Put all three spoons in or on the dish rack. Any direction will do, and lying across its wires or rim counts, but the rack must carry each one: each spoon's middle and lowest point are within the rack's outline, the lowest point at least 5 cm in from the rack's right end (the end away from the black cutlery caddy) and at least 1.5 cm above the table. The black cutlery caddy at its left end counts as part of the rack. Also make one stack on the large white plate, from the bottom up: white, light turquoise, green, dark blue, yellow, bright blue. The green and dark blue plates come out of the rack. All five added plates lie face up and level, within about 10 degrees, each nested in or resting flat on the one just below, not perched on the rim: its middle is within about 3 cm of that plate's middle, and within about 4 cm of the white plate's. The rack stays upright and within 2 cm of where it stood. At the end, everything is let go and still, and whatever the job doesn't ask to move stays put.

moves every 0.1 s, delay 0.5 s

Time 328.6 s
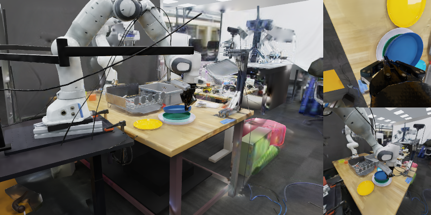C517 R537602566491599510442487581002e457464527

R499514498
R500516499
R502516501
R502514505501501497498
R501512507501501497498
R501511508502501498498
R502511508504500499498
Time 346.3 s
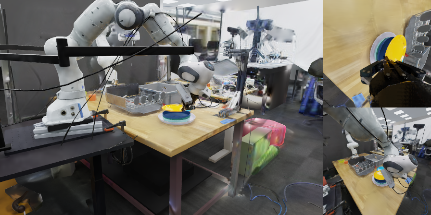C517 R533604565468582548459442571003e465474508

R500505501
R500505501
R500504501
R500503501
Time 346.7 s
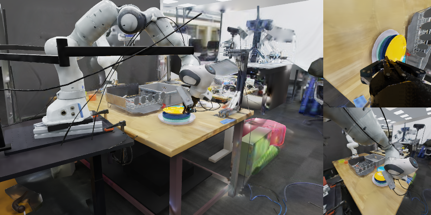C517 R534608566468581549460442571003e466477509

hold
hold
hold
hold
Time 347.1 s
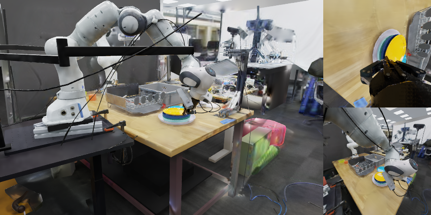C517 R534610566468581549460442571003e467479509

R499497501502500501514
R498496503502500501505
R498496503502500501512
R498496503
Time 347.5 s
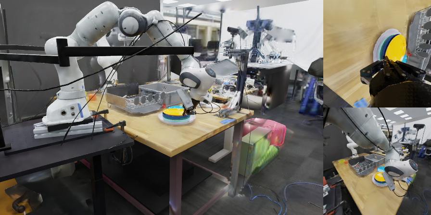C517 R534610566468581549460442571003e467479509

R498496503502500500507
R498497502
R498497502
R498497502
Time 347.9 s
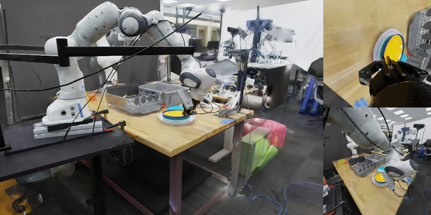C517 R534610566467581549460441571010e467480509

R498497502
R498497501
R498498500
R498498499
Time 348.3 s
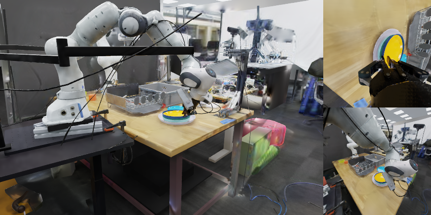C517 R534610566467581549461441571017e467480509

R498498499
R498498499
R498498499
R498498499
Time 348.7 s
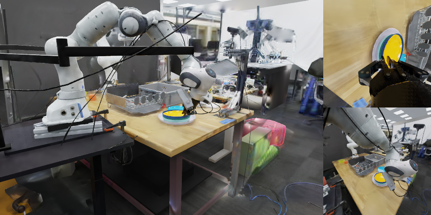C517 R534610567467580550460440570017e467480509

R498499499
R498499499
hold
hold
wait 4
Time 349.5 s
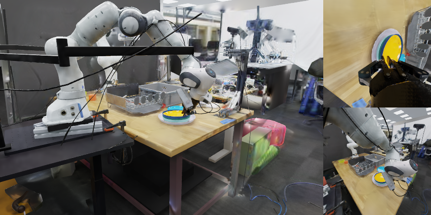C517 R533609567467580550460440570017e467479509

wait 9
R507488491
R511476481
R515467498499499499500
R515462518497497499500
R512474537496495499500
R509488548495495500500
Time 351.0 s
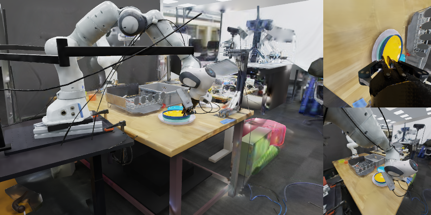C517 R533609567467580550461440570017e467478509

R507502550494495500500
R506509536494497501500
R510515532493497500507
R515518531493498499507
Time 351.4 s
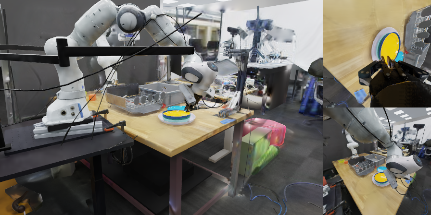C517 R539600568470581550457442569017e465476510

R518519535492498498500
R517518529493498498500
R517519532493498498500
R518519535492498498500
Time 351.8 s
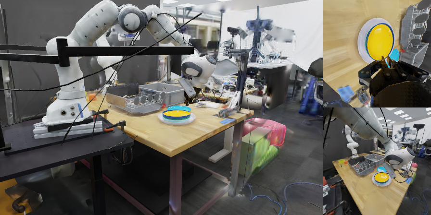C517 R538597584469582547453443568019e465476518

R519519537492498497500
R516518531493498498500
R514517527493498499500
R514517521493499499500
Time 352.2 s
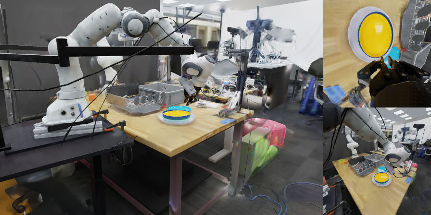C517 R540599595469584544450446568024e466481524

R513515517493499500500
R511514514493499500500
R510513511493499500500
R508513508493499500500
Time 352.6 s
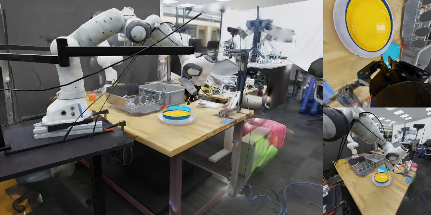C517 R542602607472586541447450568024e467488531

R507512505494500501500
R506512504494500501500
R506512502494500501500
R506512502493500501500
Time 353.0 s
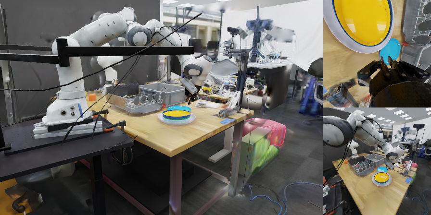C517 R544603613473588540445452568024e467493536

R505512501493500501500
R504511499494500500500
R503511496494500500500
R503510494494500501500
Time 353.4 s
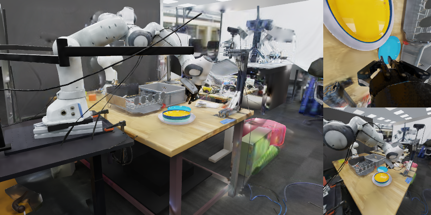C517 R545604616473588539444452568024e467497538

R503510493494500501500
R503510493494500501500
R504508495495501500500
R505503498
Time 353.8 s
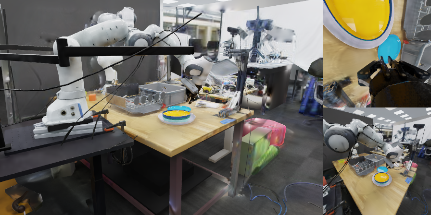C517 R546604619473588539444453568024e466500540

R505498500
R504496500
R502496500
R500498499
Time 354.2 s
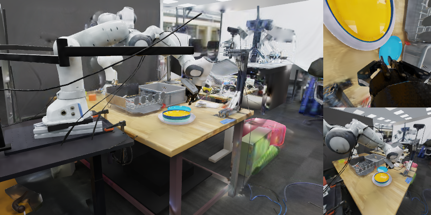C517 R545607617472589535444455570024e466502540

hold
hold
hold
hold
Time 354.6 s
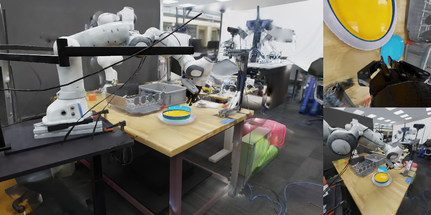C517 R547607617473590534444457571024e466504541

hold
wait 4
R501498500
R501498500
R501498500
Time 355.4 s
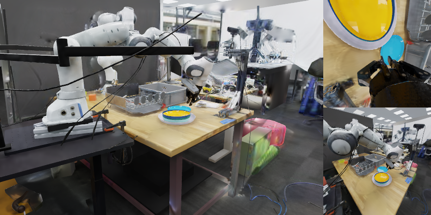C517 R546607617472590533444457571024e466504541

R501498500
R501498500
R500498500
hold
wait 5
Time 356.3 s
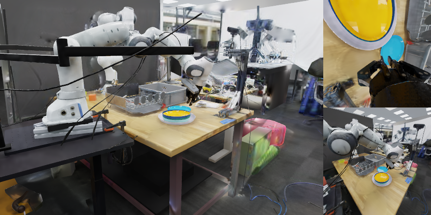C517 R546607617472590533444457571024e466503541

R500515502
R500526503
R500531503
R500534507
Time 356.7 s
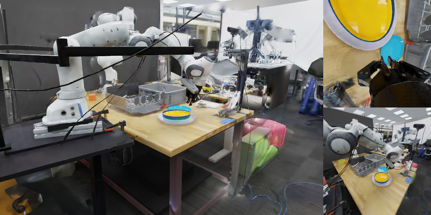C517 R546607617473590533444457571024e466503541

R500532511
R502525512
R503521513502499498494
R504518513502499498494
R505514511502499498495
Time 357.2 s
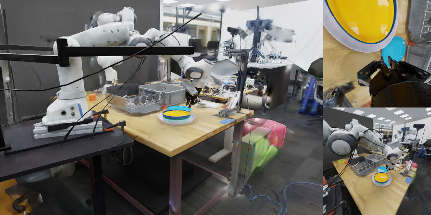C517 R544612616471590533445456571024e466506541

R505512510
R504511510
R504510510501500498494
R503510510501500499495
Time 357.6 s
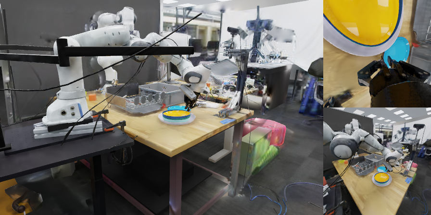C517 R543618617471590533445456571017e466510542

R503510510
R502511510
R502511509
R502511509
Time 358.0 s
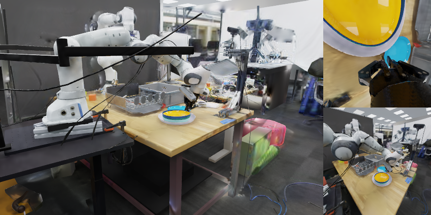C517 R543620618472590533445456571015e466512543

R503510509
R503510508
R503508508
R503507507
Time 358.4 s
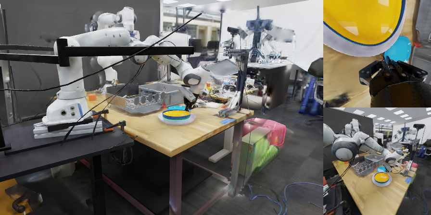C517 R542621619472590533444456571012e465513543

R504507507
R504506507
R504506507
R504505506
